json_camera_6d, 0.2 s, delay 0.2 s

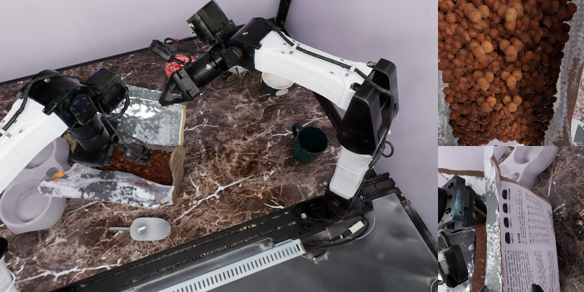R -119 -108 640, -80 50 33, 14 -37 92, 31. L -263 26 659, -9 43 90, -17 88 -44, 23. Camera 790, 1 -44 -90
{"right": {"position": [-0.119, -0.108, 0.640], "rotation": [-0.581, -0.781, -0.228, 0.140, -0.372, 0.918], "gripper": 0.031}, "left": {"position": [-0.263, 0.026, 0.659], "rotation": [0.981, 0.194, 0.008, -0.171, 0.882, -0.440], "gripper": 0.023}}

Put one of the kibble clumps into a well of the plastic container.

{"right": {"position": [-0.120, -0.106, 0.639], "rotation": [-0.585, -0.777, -0.234, 0.134, -0.377, 0.916], "gripper": 0.031}, "left": {"position": [-0.267, 0.031, 0.671], "rotation": [0.982, 0.182, 0.046, -0.142, 0.879, -0.455], "gripper": 0.024}}
